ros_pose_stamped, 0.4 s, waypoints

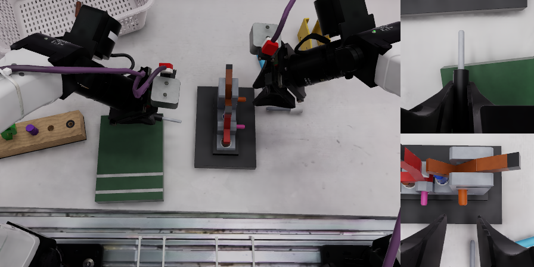R 301 -84 110, 3 82 -57, 100 -3 1, 32. L 267 116 77, -3 -67 -74, -100 7 -3, 14. Camera -3 17 690, 36 1 -93, 1 -100 -1
right_pose: {position: {x: 0.3015, y: -0.0836, z: 0.1104}, orientation: {x: -0.635, y: -0.620, z: -0.334, w: 0.319}}
right_gripper: {position: 0.0316}
left_pose: {position: {x: 0.2671, y: 0.1157, z: 0.0767}, orientation: {x: 0.633, y: -0.686, z: 0.253, w: 0.252}}
left_gripper: {position: 0.0142}

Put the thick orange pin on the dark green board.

right_pose: {position: {x: 0.3012, y: -0.0834, z: 0.1106}, orientation: {x: -0.634, y: -0.620, z: -0.334, w: 0.320}}
right_gripper: {position: 0.0305}
left_pose: {position: {x: 0.2610, y: 0.1764, z: 0.0970}, orientation: {x: 0.644, y: -0.747, z: 0.124, w: 0.111}}
left_gripper: {position: 0.0000}
